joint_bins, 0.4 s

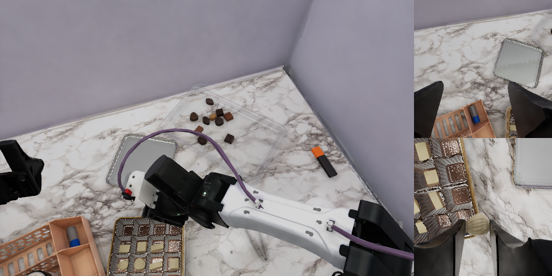R joints 42 109 83 -28 -9 -17, 337 20 109, 33 52 -79, 87 -49 4, 30. L joints -6 84 88 -29 5 2, 434 252 336, 89 -18 -42, -19 -98 1, 87. Camera 122 -9 765, 50 -18 -85, -33 -94 0

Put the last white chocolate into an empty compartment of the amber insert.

141 125 123 124 125 123 52 128 128 128 128 128 128 255
